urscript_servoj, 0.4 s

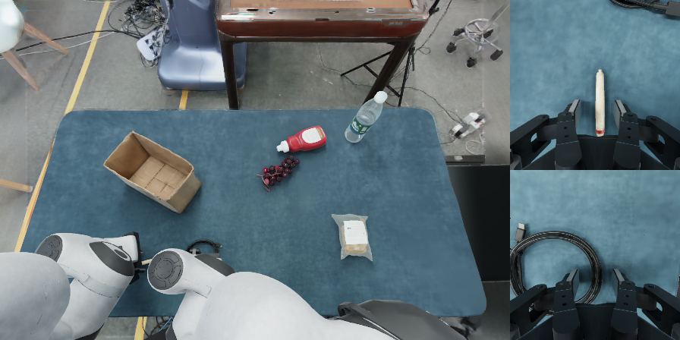R joints 35 23 18 -140 -20 160 111, 265 148 21, 0 0 -100, -100 -9 0, 40. L joints -11 7 20 -166 -56 168 89, 291 333 24, 3 -13 -99, -94 -34 2, 40. Camera 252 -17 883, 39 2 -92, 6 -100 0
servoj([0.6121, 0.3996, 0.3125, -2.4372, -0.3561, 2.7970, 1.9382]) # right
rq_move(134) # right
servoj([-0.2003, 0.1189, 0.3487, -2.9017, -0.9807, 2.9279, 1.5597]) # left
rq_move(135) # left

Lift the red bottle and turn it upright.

servoj([0.6051, 0.3862, 0.3190, -2.4476, -0.3485, 2.7946, 1.9319]) # right
rq_move(135) # right
servoj([-0.2087, 0.1179, 0.3602, -2.9032, -0.9755, 2.9286, 1.5488]) # left
rq_move(136) # left
